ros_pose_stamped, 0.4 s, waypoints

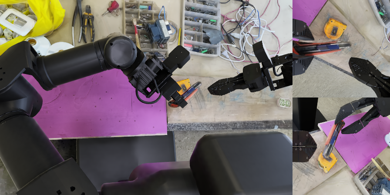R 270 -228 156, -16 62 -77, 79 -38 -48, 0. L 238 -96 145, -20 -60 -78, -73 -44 52, 36. Camera 149 199 853, 13 -24 -96, -4 -97 24
right_pose: {position: {x: 0.2701, y: -0.2281, z: 0.1560}, orientation: {x: -0.828, y: -0.446, z: -0.080, w: 0.331}}
right_gripper: {position: 0.0000}
left_pose: {position: {x: 0.2383, y: -0.0960, z: 0.1450}, orientation: {x: 0.847, y: -0.416, z: 0.044, w: 0.330}}
left_gripper: {position: 0.0359}

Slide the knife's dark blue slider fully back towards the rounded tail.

right_pose: {position: {x: 0.2418, y: -0.2593, z: 0.1389}, orientation: {x: -0.766, y: -0.566, z: -0.122, w: 0.280}}
left_pose: {position: {x: 0.2228, y: -0.1233, z: 0.1221}, orientation: {x: 0.803, y: -0.537, z: 0.077, w: 0.246}}
left_gripper: {position: 0.0000}
